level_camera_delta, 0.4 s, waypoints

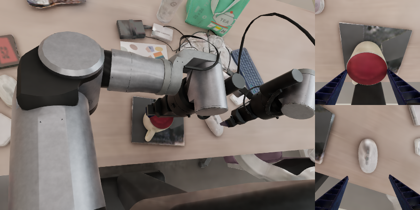R 494 584 133, 0 100 0, 87 0 49, 91. L 213 588 128, -1 100 0, 100 1 8, 90. Camera 702, 30 92 26, 95 -31 0

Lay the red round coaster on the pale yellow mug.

R500500500500500500501 L501500500500501499513
